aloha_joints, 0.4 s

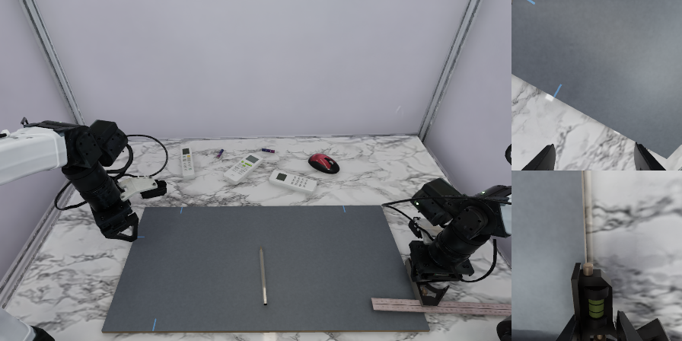R joints 25 69 32 -45 -1 27, 174 -317 39, 12 7 -99, -4 -100 -8, 29. L joints -15 87 66 -62 7 43, 270 302 121, 9 -14 -99, -86 -51 0, 60. Camera -186 36 656, 76 -2 -65, -3 -100 -1
[-0.269, 1.524, 1.143, -1.076, 0.121, 0.748, 0.64, 0.439, 1.213, 0.558, -0.778, -0.016, 0.473, 0.30]

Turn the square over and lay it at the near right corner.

[-0.269, 1.524, 1.144, -1.076, 0.122, 0.748, 0.65, 0.440, 1.230, 0.547, -0.879, -0.006, 0.477, 0.00]
